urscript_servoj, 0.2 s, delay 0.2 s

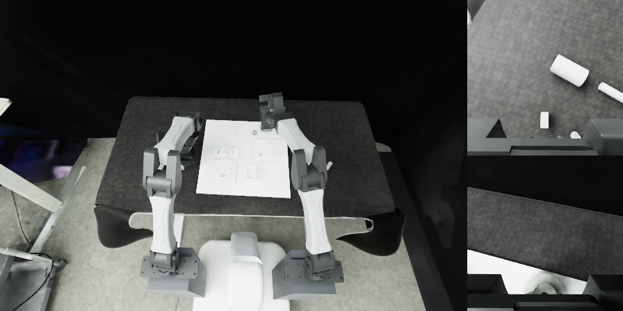R joints 12 145 123 -23 0 0, 615 -114 37, 70 15 -70, 22 -98 0, 30. L joints -7 128 107 -81 -26 -116, 402 235 52, -13 45 -88, 96 27 0, 35. Camera -122 18 969, 52 2 -85, 3 -100 -1
servoj([0.2143, 2.5231, 2.1493, -0.3963, -0.0008, 0.0007]) # right
rq_move(150) # right
servoj([-0.1294, 2.2309, 1.8648, -1.4132, -0.4470, -2.0248]) # left
rq_move(136) # left

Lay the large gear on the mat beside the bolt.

servoj([0.1546, 2.3267, 1.9440, -0.3661, 0.0196, 0.0177]) # right
rq_move(188) # right
rq_move(137) # left
